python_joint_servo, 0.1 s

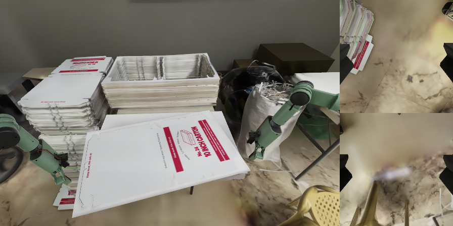R joints 165 -35 -164 -92 93 76 -27, 566 -373 -11, 6 18 -98, 97 -24 2, 75. L joints 70 66 -78 -115 -47 112 14, 460 448 -14, 5 -13 -99, -87 -50 2, 75. Torso joints 454. Base. Head 0 42. Camera 107 -3 639, 75 1 -66, 0 -100 -2
right.servo_j([2.887, -0.604, -2.855, -1.612, 1.622, 1.330, -0.473])
right.gripper.move(0.075)
left.servo_j([1.219, 1.147, -1.366, -2.016, -0.819, 1.963, 0.239])
left.gripper.move(0.075)
torso.move(0.454)
base.move(0.000, 0.000, 0.000)
head.move(0.000, 0.732)

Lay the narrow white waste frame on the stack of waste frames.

right.servo_j([2.880, -0.641, -2.761, -1.547, 1.632, 1.430, -0.630])
left.servo_j([1.192, 1.133, -1.367, -2.047, -0.870, 1.994, 0.256])
